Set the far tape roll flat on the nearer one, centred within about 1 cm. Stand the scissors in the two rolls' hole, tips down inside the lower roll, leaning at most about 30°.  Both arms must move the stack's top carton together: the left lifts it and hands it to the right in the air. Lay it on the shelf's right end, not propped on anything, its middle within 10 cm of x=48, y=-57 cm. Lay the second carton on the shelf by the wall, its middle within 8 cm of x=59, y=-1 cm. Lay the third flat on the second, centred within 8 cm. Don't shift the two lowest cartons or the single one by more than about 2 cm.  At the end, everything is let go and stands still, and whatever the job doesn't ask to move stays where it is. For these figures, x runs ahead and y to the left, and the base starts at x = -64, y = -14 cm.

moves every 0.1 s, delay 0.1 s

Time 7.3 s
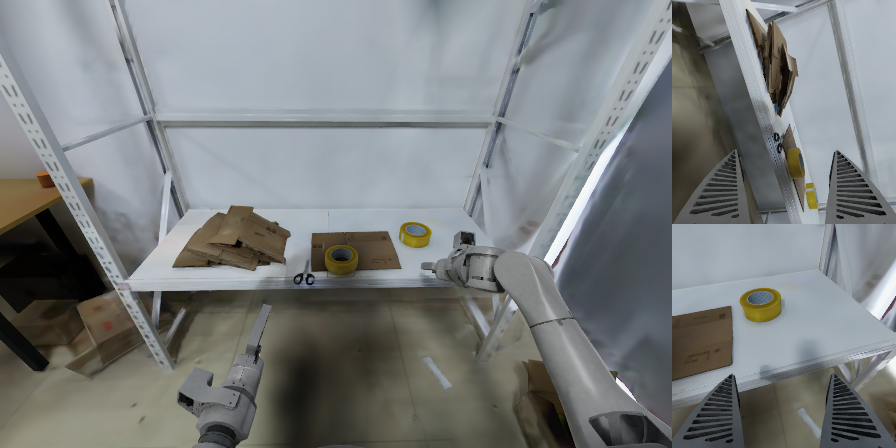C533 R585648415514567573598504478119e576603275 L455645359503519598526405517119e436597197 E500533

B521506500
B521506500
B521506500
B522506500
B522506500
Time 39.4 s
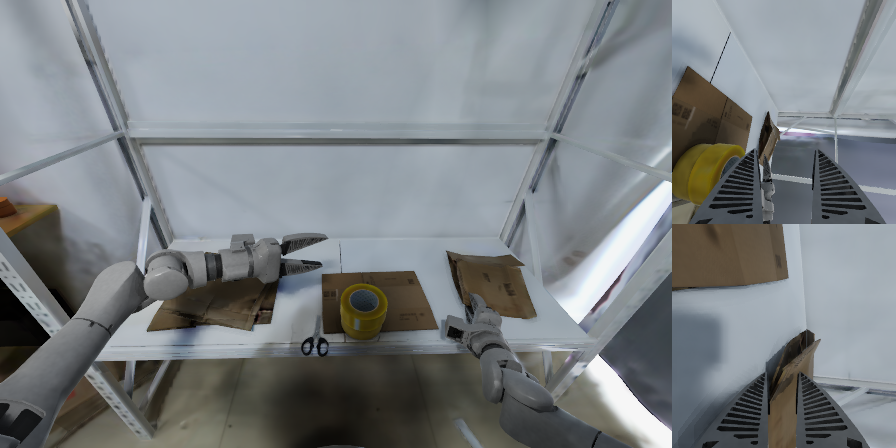C532 R605662394527534590512406531037e600598242 L492608389586521547517402511073e398581273 E500533

R496500487
R496502485498500499500
R497501486
R498500490
R495486482
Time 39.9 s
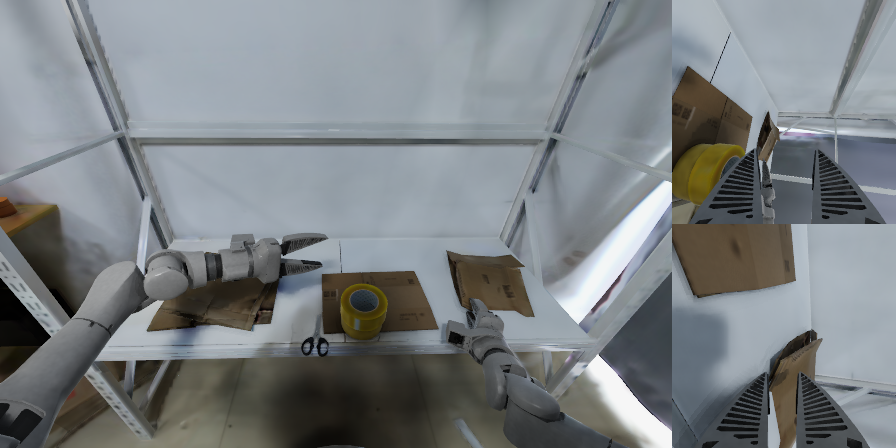C532 R604662389527537589511407535037e603596239 L492608389586521547517402511073e398581273 E500533

R493470473
R494463474
R495464479
R497473487
R498482492
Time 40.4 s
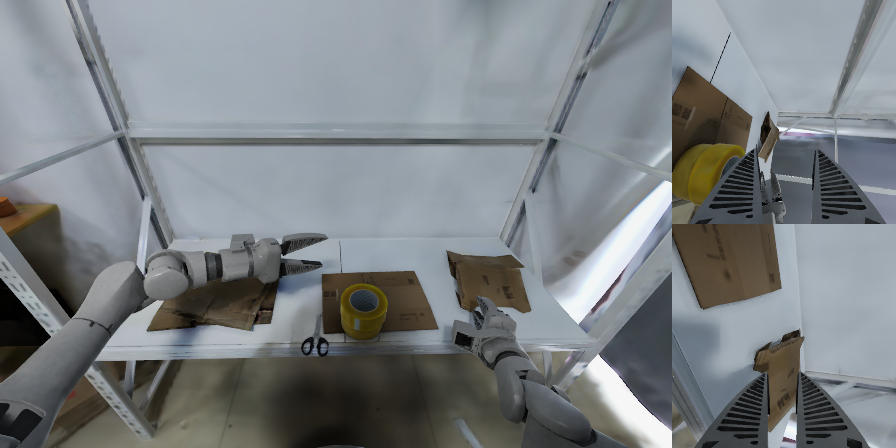C532 R601648379527537589512407535037e609590232 L492608389586521547517402511073e398581273 E500533

R500491496
R501495499
R501498500
R501498501
R501498501
R501498501
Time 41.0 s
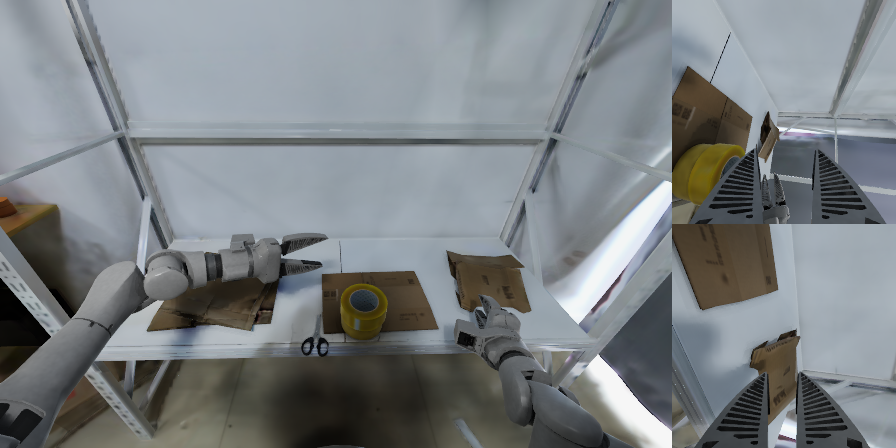C532 R600645377527537589511407535037e611588231 L492608389586521547517402511073e398581273 E500533

hold
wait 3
L503504496500501503500e499499501
L511516487500505512500e498496503
L516531477502509523500e497494505
L513537473505511531500e496491507
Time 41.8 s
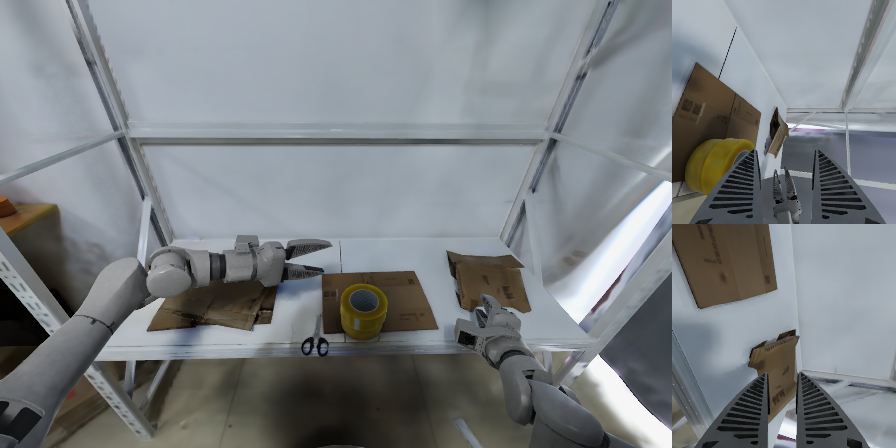C532 R601645377527537589511407535037e611588231 L495614385585531542530405510073e397580274 E500533

L504538473507511535500e496490507
L492534478508510536500e496489507
L483525486509508533500e496490507
L481513493509505525500e496491505
L487504497507503516500e497494502
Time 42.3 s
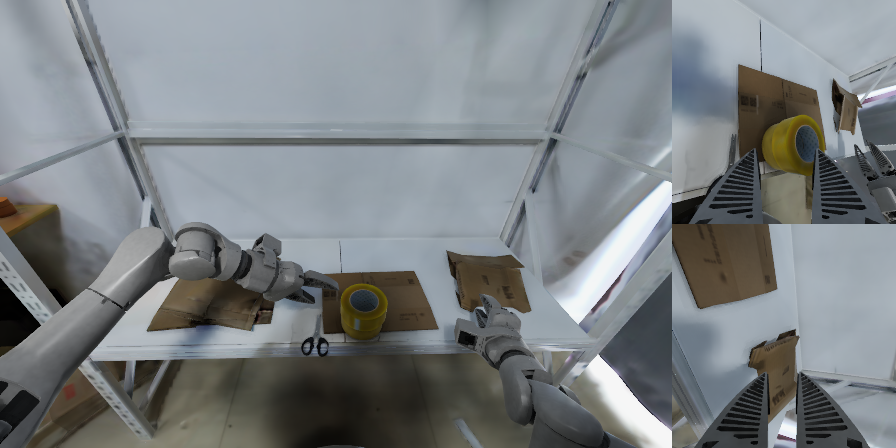C532 R601645377527537589511407535037e611588231 L493632374561571536578437492073e396576277 E500533

L494501500503501507500e499497501
L498499501
hold
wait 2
L498504499501500501500e500501499
L496516496502500505500e500502496
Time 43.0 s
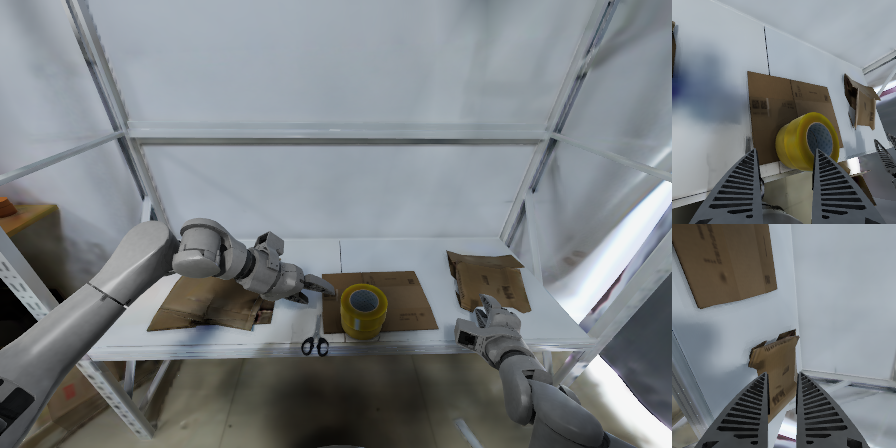C532 R601645377527537589511407535037e611588231 L490633374554575538583446488073e395575277 E500533

L492530492503501510500e500505494
L489539488505502514500e500507491
L488541485508503517500e499508487
L491539482510504517500e499509484
L495531481512505515500e499509482
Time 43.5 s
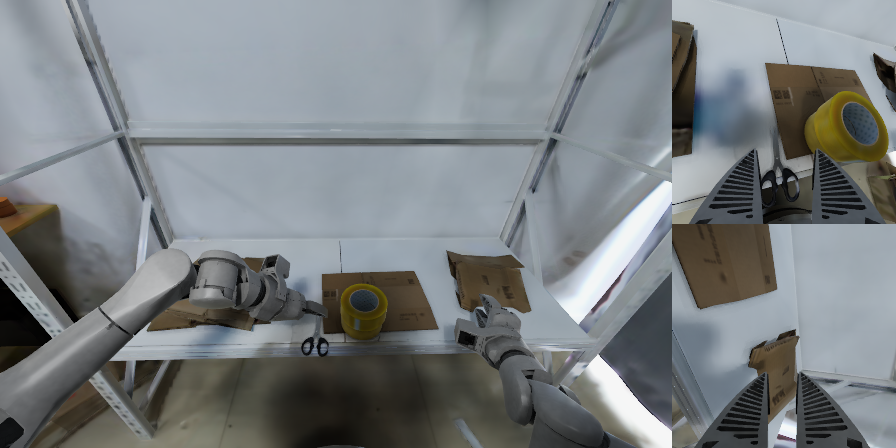C532 R601645377527537589511407535037e611588231 L484650370537581545593469481073e395577273 E500533

L501522480513505513500e499509481
L506513479513506511500e499508482
L510504481512506509500e500507484
L513499483510506506500e500506487
L512495486508504504500e500504489
